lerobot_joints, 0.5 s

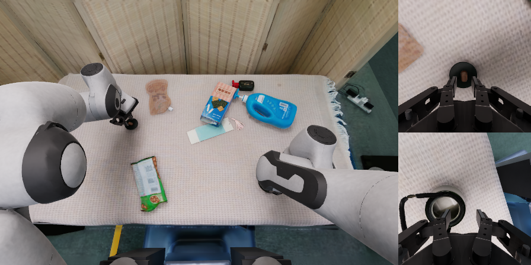R joints -7 -7 -3 -163 4 147 56, 312 -299 92, -16 7 -98, -89 42 18, 47. L joints 2 32 3 -112 -4 144 80, 614 305 56, 0 -1 -100, -89 46 0, 28. Camera 157 -29 870, 43 1 -90, -1 -100 -1
{"right_j1.pos": -7.1, "right_j2.pos": -7.1, "right_j3.pos": -2.6, "right_j4.pos": -163.4, "right_j5.pos": 4.2, "right_j6.pos": 146.5, "right_j7.pos": 56.3, "right_grip.pos": 55, "left_j1.pos": 2.1, "left_j2.pos": 32.5, "left_j3.pos": 3.4, "left_j4.pos": -112.2, "left_j5.pos": -4.1, "left_j6.pos": 144.4, "left_j7.pos": 80.3, "left_grip.pos": 33}

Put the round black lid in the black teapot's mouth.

{"right_j1.pos": -7.0, "right_j2.pos": 2.2, "right_j3.pos": -2.4, "right_j4.pos": -162.8, "right_j5.pos": 5.8, "right_j6.pos": 154.7, "right_j7.pos": 53.5, "right_grip.pos": 55, "left_j1.pos": 1.2, "left_j2.pos": 34.8, "left_j3.pos": 3.9, "left_j4.pos": -112.0, "left_j5.pos": -4.0, "left_j6.pos": 146.5, "left_j7.pos": 78.0, "left_grip.pos": 33}
